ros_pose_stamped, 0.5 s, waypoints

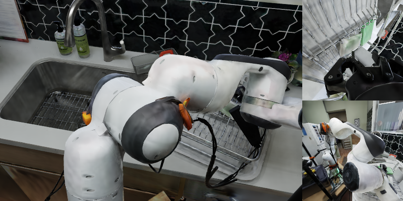R 632 172 120, 22 73 -65, -22 68 69, 56. Camera 1 -210 848, 37 57 -73, 84 -55 0
pose: {position: {x: 0.6324, y: 0.1717, z: 0.1196}, orientation: {x: -0.058, y: 0.906, z: 0.393, w: 0.148}}
gripper: {position: 0.0565}

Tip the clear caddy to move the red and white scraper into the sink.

pose: {position: {x: 0.6027, y: 0.2535, z: 0.1685}, orientation: {x: -0.008, y: 0.943, z: 0.286, w: 0.171}}
